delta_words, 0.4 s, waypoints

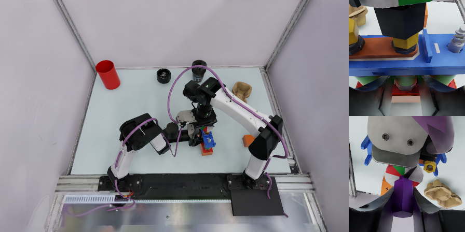R 140 759 409, 0 100 -3, -31 3 95, 26. L 139 898 405, 99 6 14, 14 1 -99, 36. Camera 969, -1 86 51, 100 2 0

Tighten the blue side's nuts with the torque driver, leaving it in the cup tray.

R right 5 up 11 near 2 tipaway 2 ccw 11 close 13 L close 16
